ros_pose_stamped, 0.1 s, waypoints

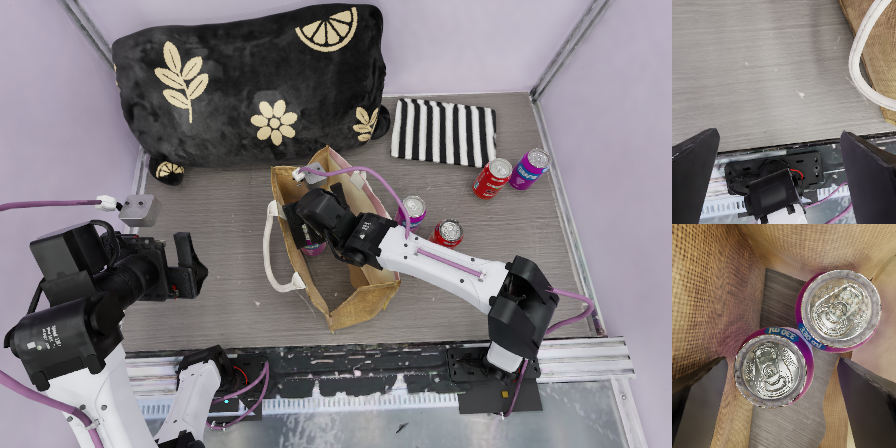R 311 87 140, 62 40 -67, 44 -89 -13, 77. L 170 307 298, 62 -15 -77, -9 -99 12, 85. Camera -1 36 910, 37 0 -93, -4 -100 -2
right_pose: {position: {x: 0.3109, y: 0.0869, z: 0.1398}, orientation: {x: -0.896, y: -0.181, z: -0.378, w: 0.149}}
right_gripper: {position: 0.0766}
left_pose: {position: {x: 0.1704, y: 0.3071, z: 0.2983}, orientation: {x: 0.940, y: -0.025, z: 0.332, w: 0.071}}
left_gripper: {position: 0.0854}

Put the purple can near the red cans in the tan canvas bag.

right_pose: {position: {x: 0.3093, y: 0.0470, z: 0.2198}, orientation: {x: -0.889, y: -0.244, z: -0.362, w: 0.139}}
right_gripper: {position: 0.0757}
left_pose: {position: {x: 0.1713, y: 0.3075, z: 0.2990}, orientation: {x: 0.939, y: -0.025, z: 0.334, w: 0.072}}
left_gripper: {position: 0.0856}
